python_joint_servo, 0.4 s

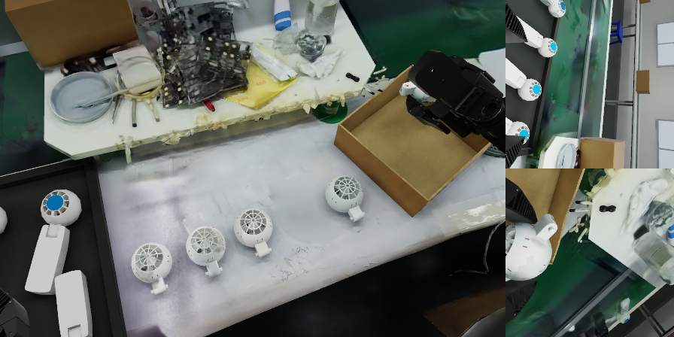R joints 48 -58 -47 -144 -65 68 -37, 358 -500 124, 68 -42 -60, 4 -80 60, 60. L joints 1 9 10 -158 15 77 -4, 474 230 230, 95 -14 -27, -15 -99 -2, 94. Camera 173 49 730, 37 -32 -88, -65 -76 0
right.servo_j([0.845, -1.015, -0.824, -2.514, -1.136, 1.184, -0.646])
right.gripper.move(0.060)
left.servo_j([0.024, 0.162, 0.168, -2.752, 0.268, 1.348, -0.063])
left.gripper.move(0.094)

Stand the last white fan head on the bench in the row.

right.servo_j([0.862, -1.034, -0.856, -2.526, -1.112, 1.198, -0.582])
right.gripper.move(0.050)
